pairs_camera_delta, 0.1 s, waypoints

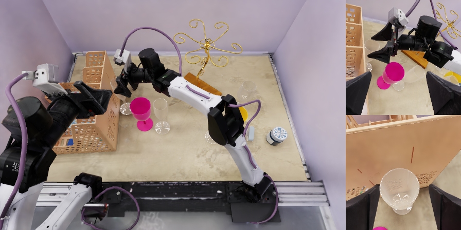R -221 -132 824, -95 -2 32, 18 -86 47, 77. L -223 -62 580, 27 -75 61, 89 -4 -46, 87. Camera 859, 0 -48 -88

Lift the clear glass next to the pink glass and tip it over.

R: position x=-7 y=+5 z=+8 rotation rx=-1.1 ry=+0.5 rz=+0.1 grip=-1 | L: position x=+0 y=+0 z=+0
